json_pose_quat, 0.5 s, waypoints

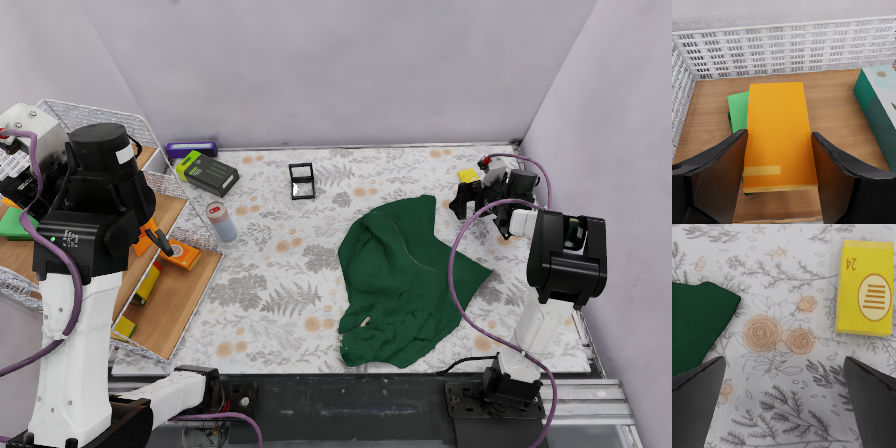R 506 -337 54, 80 34 -49, 35 -93 -7, 92. L 216 440 481, 34 94 -8, 94 -34 -4, 53. Camera -121 7 903, 55 2 -84, 0 -100 -3
{"right": {"position": [0.506, -0.337, 0.054], "rotation": [0.122, -0.852, -0.137, -0.490], "gripper": 0.092}, "left": {"position": [0.216, 0.440, 0.481], "rotation": [0.399, -0.611, -0.411, -0.546], "gripper": 0.053}}

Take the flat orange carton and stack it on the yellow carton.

{"right": {"position": [0.495, -0.302, 0.126], "rotation": [0.152, -0.804, -0.220, -0.532]}, "left": {"position": [0.228, 0.412, 0.487], "rotation": [0.348, -0.634, -0.368, -0.585], "gripper": 0.013}}
